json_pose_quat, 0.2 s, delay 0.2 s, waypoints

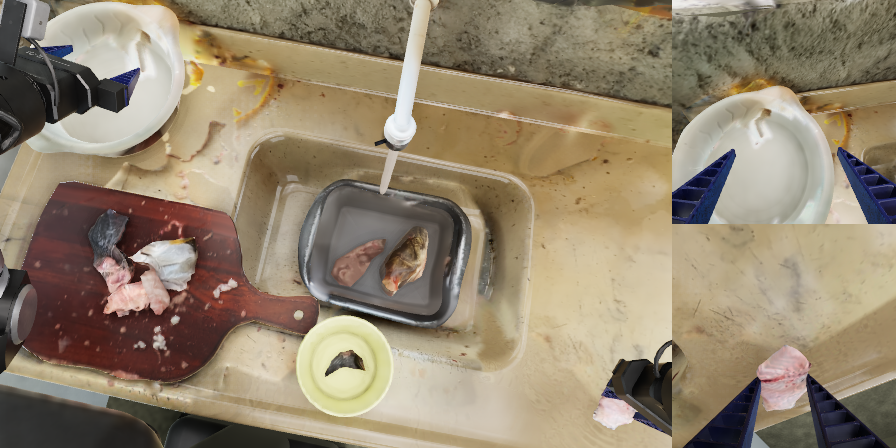R 232 -585 173, -1 0 -100, -45 -89 1, 46. L 535 213 307, 80 -15 -59, -16 -99 3, 103. Camera 198 -178 962, 26 4 -97, 20 -98 1
{"right": {"position": [0.232, -0.585, 0.173], "rotation": [0.002, 0.973, -0.232, -0.003], "gripper": 0.046}, "left": {"position": [0.535, 0.213, 0.307], "rotation": [0.051, 0.889, -0.064, 0.451], "gripper": 0.103}}

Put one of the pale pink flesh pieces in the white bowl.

{"right": {"position": [0.233, -0.493, 0.193], "rotation": [0.002, 0.971, -0.237, -0.006], "gripper": 0.045}}
